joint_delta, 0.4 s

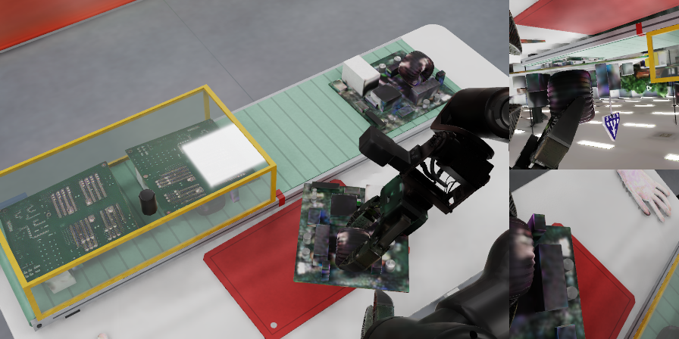R joints -40 -35 50 -120 -98 65 -36, 337 58 134, 19 61 -77, 76 -59 -28, 70. L joints 49 30 -22 -121 84 -7 -28, 243 56 120, 83 -55 0, -6 -9 99, 47. Camera -175 512 1128, 57 -32 -76, -49 -87 0

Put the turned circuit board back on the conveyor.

R476455459472379501422459 L534487507486331415562501
